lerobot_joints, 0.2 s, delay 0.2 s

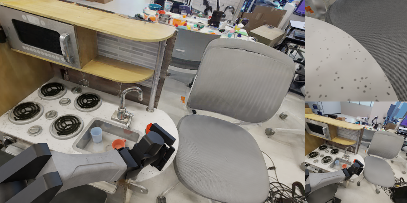R joints -34 180 139 10 -8 -5, 584 -367 11, 78 -35 -52, -41 -91 0, 58. Camera 216 -368 636, 72 14 -68, 31 -94 14
{"j1.pos": -33.8, "j2.pos": 180.2, "j3.pos": 138.8, "j4.pos": 9.7, "j5.pos": -8.3, "j6.pos": -5.1, "grip.pos": 79}

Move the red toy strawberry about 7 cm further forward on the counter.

{"j1.pos": -34.4, "j2.pos": 160.5, "j3.pos": 117.4, "j4.pos": 3.9, "j5.pos": -8.0, "j6.pos": -6.4, "grip.pos": 78}
